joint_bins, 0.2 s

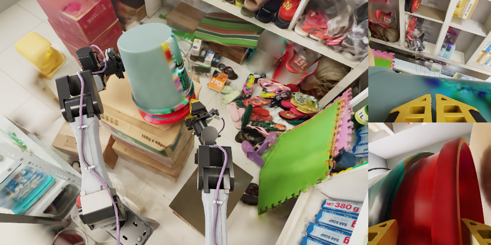R joints 33 189 112 82 -26 108, 475 242 -115, 51 86 8, -19 21 -96, 51. L joints 53 172 119 35 74 -88, 479 536 -39, 93 -36 -9, 19 23 95, 0. Camera 89 -9 702, 34 25 -91, 59 -81 0

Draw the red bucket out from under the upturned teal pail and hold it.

125 133 140 129 110 123 137 127 131 133 129 128 126 0
